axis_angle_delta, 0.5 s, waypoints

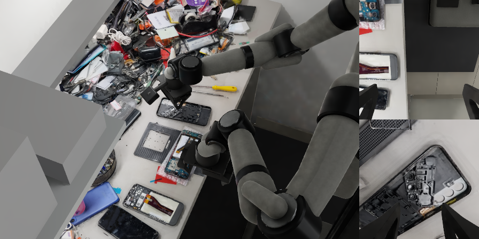R 509 -91 48, 0 1 -100, 84 -54 0, 44. L 299 185 162, -2 -1 -100, -100 -2 2, 89. Camera 124 777 1217, 23 -55 -80, -92 -39 0

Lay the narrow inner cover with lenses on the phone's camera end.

right position: 0.2 0.6 -3.5; rotation: -0.19 -0.11 0.98 2.2; gripper: 4.4
